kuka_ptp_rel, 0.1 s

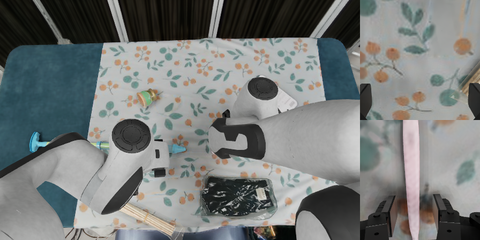R joints 8 23 0 -137 1 160 10, 493 -189 19, 0 0 -100, -75 -66 0, 34. L joints -4 -7 -18 -159 12 147 7, 343 141 110, -2 17 -99, -99 -12 0, 85. Camera 211 0 863, 37 0 -93, 1 -100 0

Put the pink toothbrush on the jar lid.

R: PTP_REL {A1 0.00, A2 0.40, A3 -0.01, A4 0.26, A5 -0.01, A6 0.12, A7 0.00}
R: GRIP(34.2)
L: PTP_REL {A1 -1.25, A2 -1.29, A3 -1.43, A4 -1.45, A5 0.73, A6 -0.44, A7 -0.21}
L: GRIP(85.0)
